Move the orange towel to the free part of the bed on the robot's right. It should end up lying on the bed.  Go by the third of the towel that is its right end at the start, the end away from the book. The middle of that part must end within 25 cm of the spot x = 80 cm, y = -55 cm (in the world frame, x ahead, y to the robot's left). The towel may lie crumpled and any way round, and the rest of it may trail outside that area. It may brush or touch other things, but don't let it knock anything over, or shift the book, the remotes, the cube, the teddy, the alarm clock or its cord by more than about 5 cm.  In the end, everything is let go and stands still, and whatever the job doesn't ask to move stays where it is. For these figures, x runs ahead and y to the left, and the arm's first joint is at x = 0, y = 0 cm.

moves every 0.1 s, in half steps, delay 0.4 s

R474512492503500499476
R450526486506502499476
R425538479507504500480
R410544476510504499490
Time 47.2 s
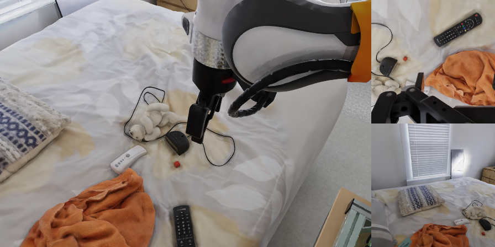C546 R509607350493600503458500409089e616526287

R409544478510504499500
R406540483511506498500
R406538486511506498500
R405536487511506498500
R403538486510506499500
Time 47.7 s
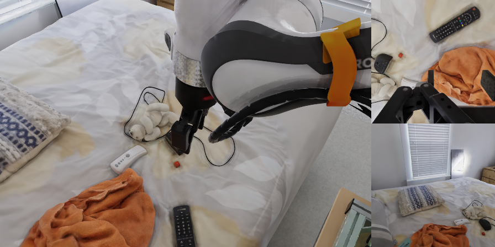C546 R500613346493600506458502409065e611525289

R402540485512506501500
R405538485512506501500
R405540485512506501500
R403540483510504499500
R403538483510504499500
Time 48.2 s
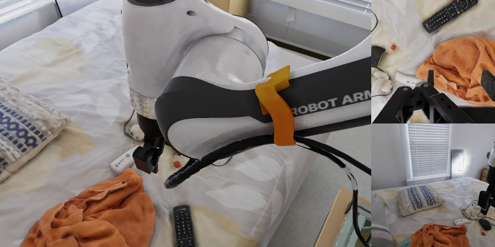C546 R485621341495599511456508411065e598524295

R400540484510506499500
R398540483511506502500
R398540483511506502500
R397540482509506501500
R397540482509506501500
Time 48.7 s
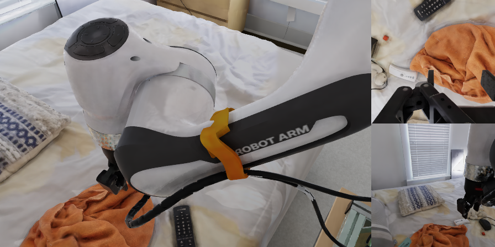C546 R472628337496599516454513412065e586526300

R400540481510506499500
R401542482510506499500
R404542482511506498500
R407538484511506498500
R407538484512506496500
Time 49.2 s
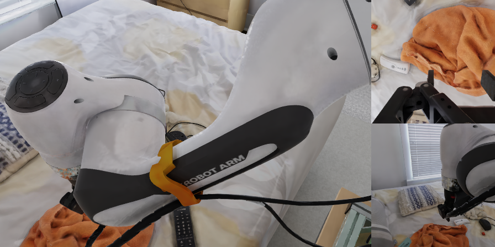C546 R455636332496597522452517414065e570531306

R406538486512508496500
R407538488512508496500
R404538489514508497500
R407538491513508499500
R415534491513508499500
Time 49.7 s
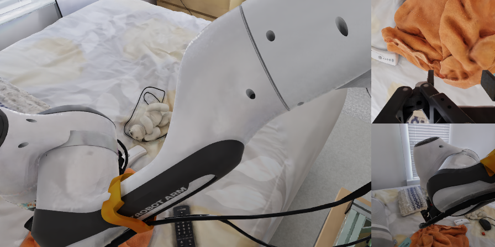C546 R439644326496596526451521415065e554541309

R430526497511506498500
R440518501511506498500
R450512503510506499500
R456508504510506499500
R465506506508504498500
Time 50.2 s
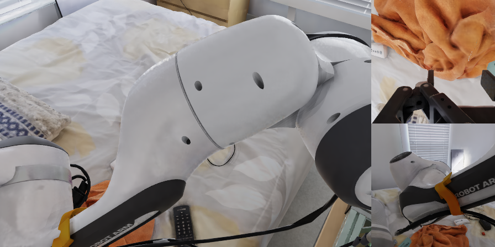C546 R424652322498595531449525418065e541553307

R471504504508504498500
R474504507508504498500
R477502506508504498500
R478502507508504498500
R481502507508504498500
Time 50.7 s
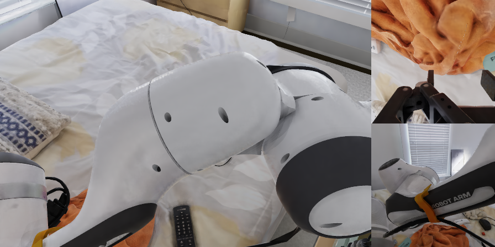C546 R417656320498594533449527419065e534562305

R486498507508504498500
R490496508508502498500
R493494510507502500500
R498492511507502500500
R499492512507502500500
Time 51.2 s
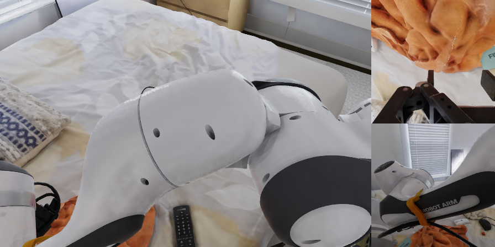C546 R413658319499594534448528419065e531566304

R499492512506502499500
R502494508506502499500
R501496506
hold
hold
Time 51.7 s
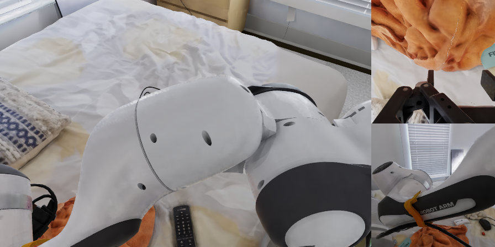C546 R412658319499594535448529420065e530568304

hold
hold
hold
hold
hold
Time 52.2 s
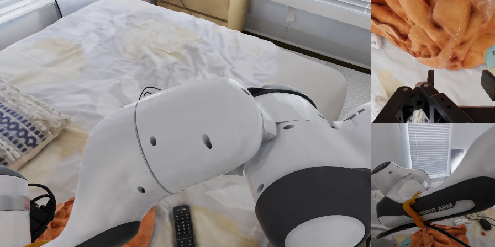C546 R412657320499593537447531421065e529568303

R501524510
R503548521
R503572531500502500500
R501590539
R497582534
R496578531
R496570528497498505500
R496556521497498505500
R494546516497498505500
R493532510497498505500
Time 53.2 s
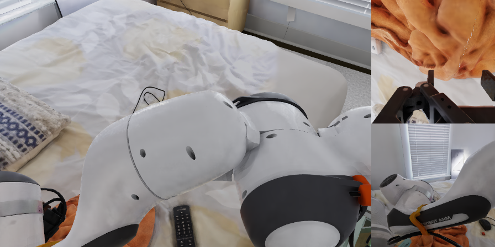C546 R414669326502592538447534422065e527573305

R494522506497498505500
R493512503497500505500
R492508502497500505500
R492506502497498505500
R492506502497498505500
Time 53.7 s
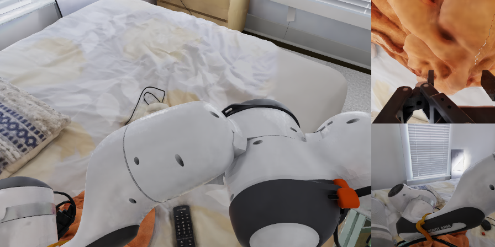C546 R414679330503592538447534422065e526577306

R492506502497498505460
R492506502497498505460
R493506503497498505460
R499504502498500503460
R505506503497500501460
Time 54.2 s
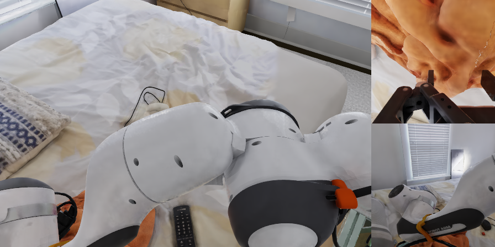C546 R414680330502592538447533422063e526578306

R508508503498500499468
R508512498498500499477
R509514494497500498481
R509514494497500498483
R509514494497500498484
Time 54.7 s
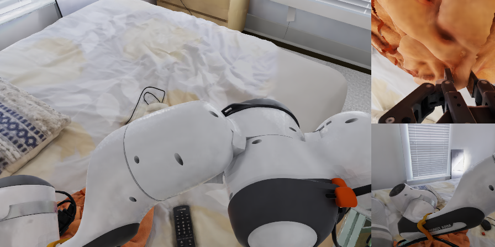C546 R412679331499593538446532422021e526578307

R509514494497500498484
R509514494
R507514493
R507514493
R507514493
R509496494
R510480492499500497490
R512446493501500496490
R513414494503500495490
R516374494504500493490
R517340492506498492490
R521322490507498490490
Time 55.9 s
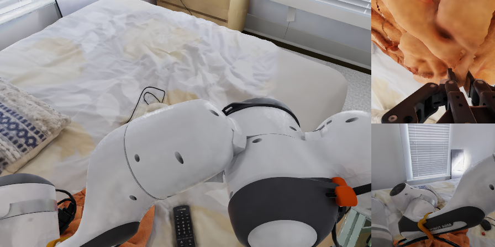C546 R412678331499593538446532422016e526577307

R522360486504498491490
R525366483502496489490
R531370489502496487490
R538358497502494487490
R548344508502492487490
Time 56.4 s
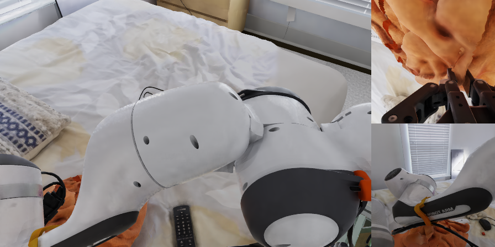C546 R412660333500591542445535424016e528571306

R557338516502488489490
R563348520501488488490
R570362525501488488490
R564406516501490488490
R554444502498492489490
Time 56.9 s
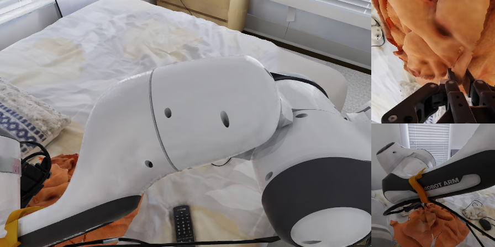C546 R413640335502589545447539425016e532565304

R544474491497494491490
R536488486497496491490
R533488486496496492490
R529482486496496492490
R527480489496498495490
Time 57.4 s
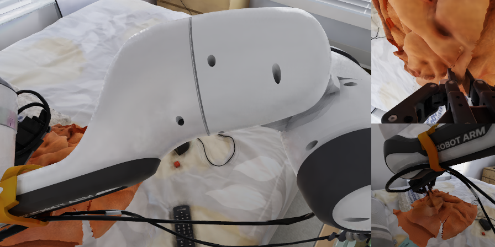C546 R419619340500588548452542423016e538555305

R522480493
R514488497
R506498499
R500504500
R496508499
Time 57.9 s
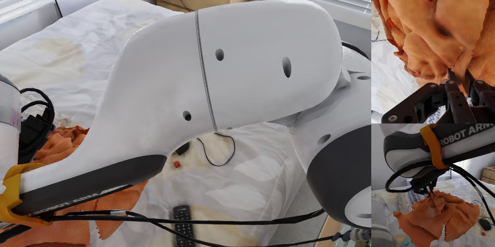C546 R422619339502589546454542422015e540553305

R493506500
R491502499
R491500499
R491500499
R490500501
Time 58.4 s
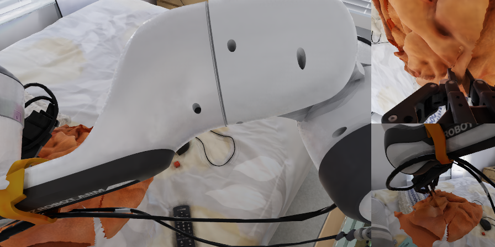C546 R424617339503589546455542422015e541551304

R492500502
R492500502
R492500502
R490502501
R493502500
R496502499
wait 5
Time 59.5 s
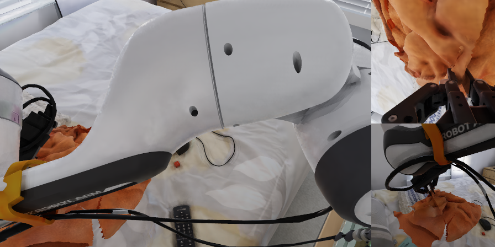C546 R423618339503589546454542422015e541552304

R516498520500496500490
R531494540501492498490
R548490561500486500490
R566486578501482498490
R576482574501482498490
R584480573501480498490
R588482566501478498490
R589486564499478497490
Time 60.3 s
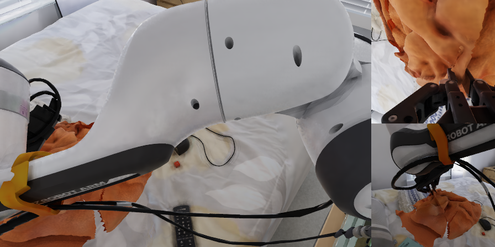C546 R424617344502589546456542421015e543550306

R593488566498478499490
R593488566498478499490
R592488564498476499490
R592490561498476499490
R590490560500476500490
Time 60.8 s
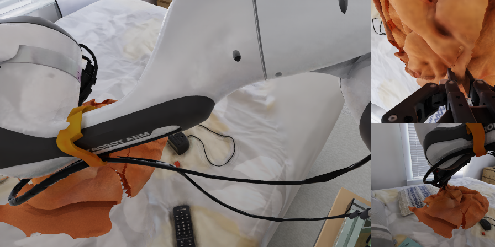C546 R433614359498588547463543418015e553542310

R587492558499478502490
R587492558499478502490
R584494558497478501490
R582494557500476500490
R579494558500476500490
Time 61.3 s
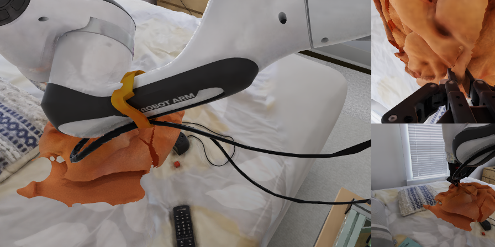C546 R445612374494588546472543414015e564535312

R579494558499476502490
R578494556499476502490
R578494556499478502490
R576496555501478503490
R573496556501478503490
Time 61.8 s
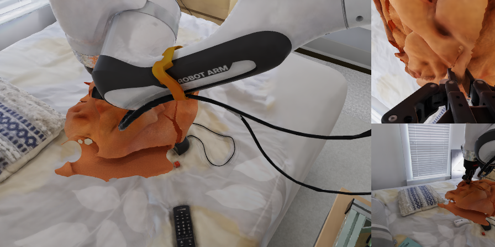C546 R456611388490588545480543412015e572532313

R572496555501476503490
R571496557501476503490
R571494557501476503490
R568494557501478503490
R568494557502478504490
